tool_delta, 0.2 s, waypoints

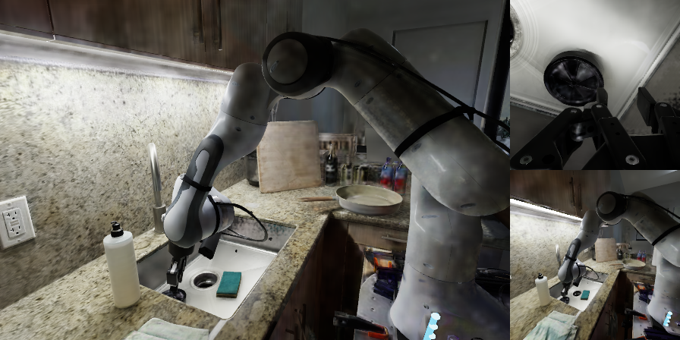R -242 513 665, -21 98 2, -5 1 -100, 34. Camera 476, 0 25 97, 100 2 0

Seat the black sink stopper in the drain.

R469486534498498497501
